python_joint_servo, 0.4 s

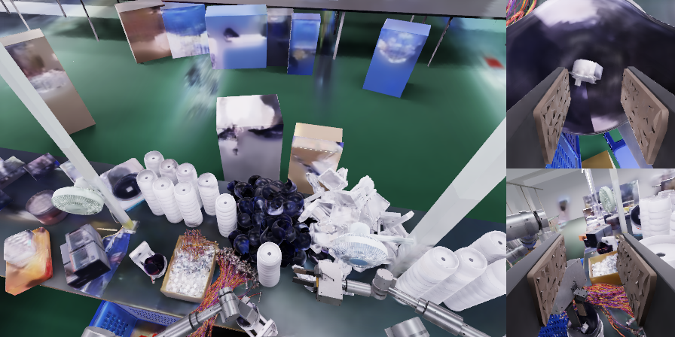R joints 97 -42 -117 -119 -5 -27 80, 297 -165 398, 24 97 0, 94 -23 -27, 34. L joints 71 115 -43 -99 -14 98 -35, 231 44 124, -2 -19 -98, -56 -81 17, 34. Camera -66 -12 1433, 66 0 -75, -2 -100 -2
right.servo_j([1.701, -0.731, -2.040, -2.080, -0.095, -0.477, 1.394])
right.gripper.move(0.034)
left.servo_j([1.240, 2.012, -0.746, -1.729, -0.237, 1.704, -0.610])
left.gripper.move(0.034)

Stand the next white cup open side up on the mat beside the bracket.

right.servo_j([1.703, -0.731, -2.035, -2.079, -0.094, -0.471, 1.394])
right.gripper.move(0.035)
left.servo_j([1.067, 2.085, -0.881, -1.851, -0.288, 2.019, -0.662])
left.gripper.move(0.032)
